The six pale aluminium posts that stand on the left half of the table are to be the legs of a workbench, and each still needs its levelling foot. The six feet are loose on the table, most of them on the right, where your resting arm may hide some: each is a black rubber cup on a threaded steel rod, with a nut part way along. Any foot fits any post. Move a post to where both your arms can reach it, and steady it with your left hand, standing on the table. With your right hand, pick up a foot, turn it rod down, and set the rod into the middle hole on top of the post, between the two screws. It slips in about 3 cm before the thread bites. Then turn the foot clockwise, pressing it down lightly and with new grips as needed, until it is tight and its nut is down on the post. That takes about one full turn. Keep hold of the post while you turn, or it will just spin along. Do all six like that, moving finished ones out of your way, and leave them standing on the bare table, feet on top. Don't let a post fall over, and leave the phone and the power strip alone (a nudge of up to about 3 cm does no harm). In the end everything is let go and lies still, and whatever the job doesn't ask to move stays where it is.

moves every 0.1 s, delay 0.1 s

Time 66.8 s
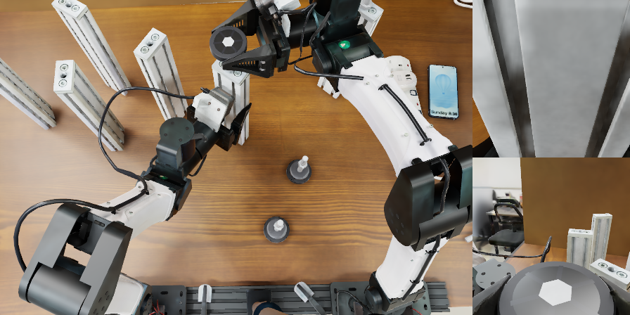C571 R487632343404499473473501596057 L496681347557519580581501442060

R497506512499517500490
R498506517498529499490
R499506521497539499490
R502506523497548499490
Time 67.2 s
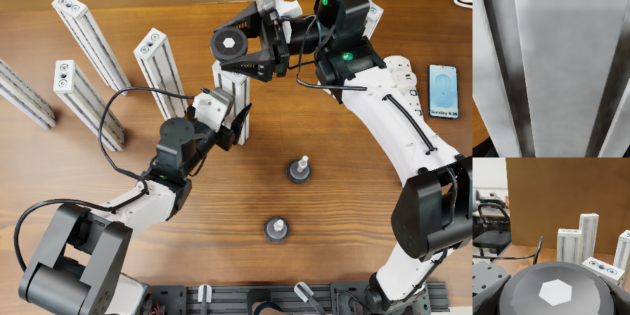C571 R487632343401498487487500599057 L496681347557519580581501442060

R506506525497552500490
R510506525497555500490
R514506524497556500490
R517506522498558500490
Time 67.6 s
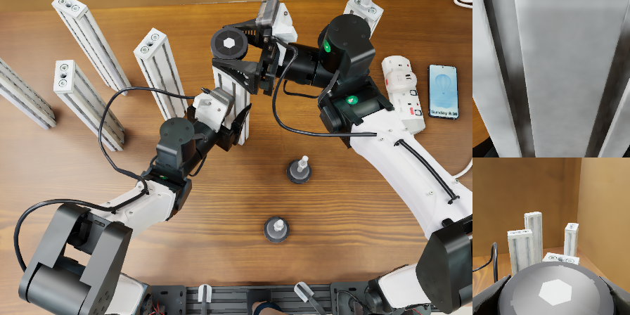C571 R488632346406498533533500594057 L496681347557520580581501441060

R520506520498558500490
R522507517498557500490
R524507513498557500490
R525507509498557499490
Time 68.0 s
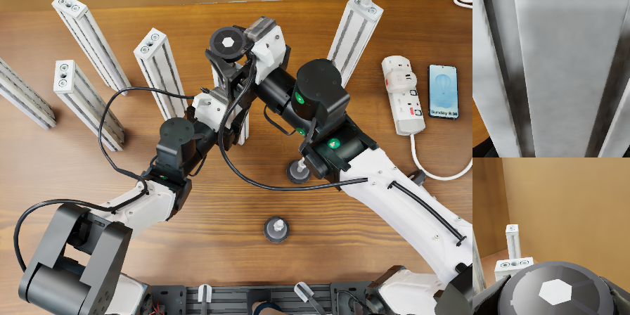C571 R489632348439498579579500561057 L495681347557520580582501442060

R526507505498556499490
R524506502498555499490
R523506500498555499490
R520505497498554499490
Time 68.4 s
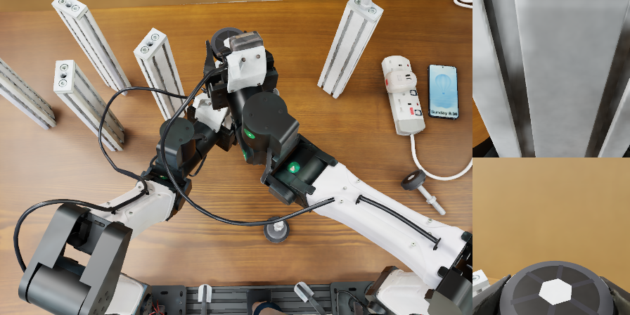C571 R492632349485498599599501515057 L496681347557520580581501441060

R517505495498552499490
R512505494499546499490
R508505493499540499490
R506505494499530499490
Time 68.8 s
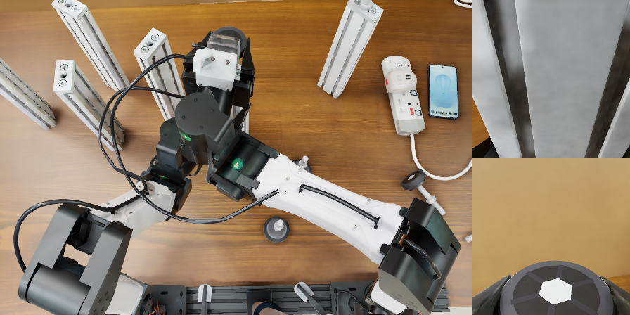C571 R494632349527499596596500473057 L495681347557520580582501442060

R503504495499521499490
R501505495499512499538
R500505496499507499538
R499502496500504500522
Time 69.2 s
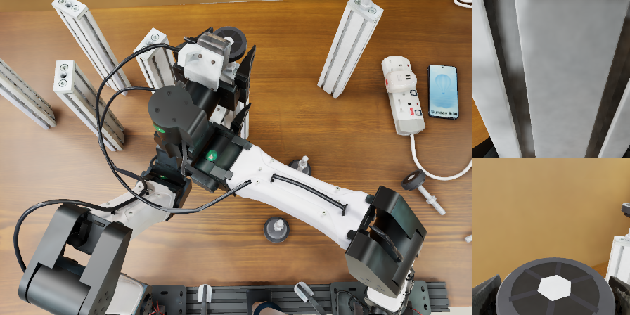C571 R495634348546499589589498454093 L495681347557520580582501442060

R498497496
R498497496
R497498497
R490497500499492499500
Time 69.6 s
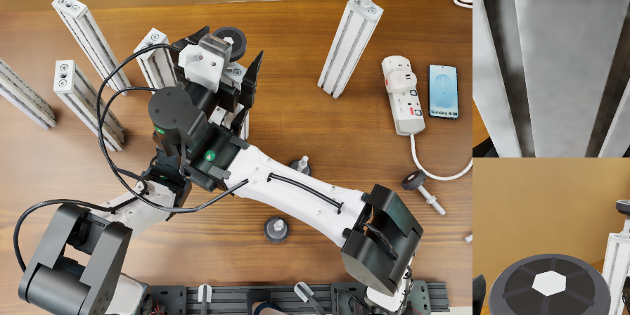C571 R495634348548499588588500452094 L495681347557520580582501442060

R483495503500483499500
R481492503502471504500
R483489500502462506500
R486486496502454506500
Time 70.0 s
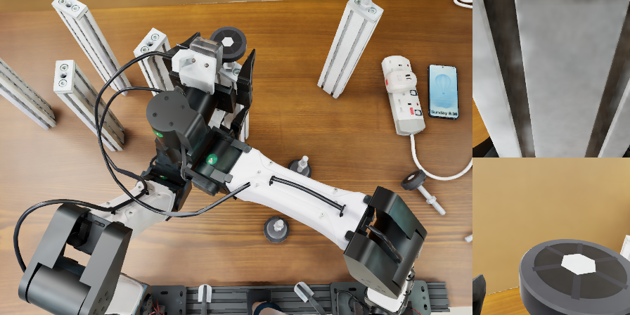C571 R491637348530500596595493471094 L495681347557520580582501442060

R485484494501449507500
R485487494501447506500
R482491491500445506500
R480495486500443504500
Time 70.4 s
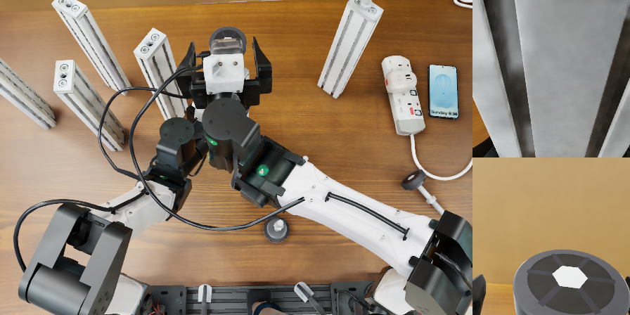C571 R490634349484501599599496516094 L495681347557520580582501442060

R480495482500442504500
R481495477500442504500
R483496473499441503500
R485496469499441503500
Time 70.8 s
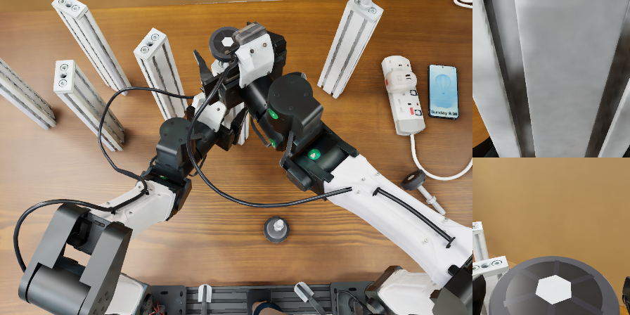C571 R489634350439501579579499561094 L495681347557520580582501442060

R488496467499441502500
R489496466499441502500
R491495469499442502500
R495494471500443502500
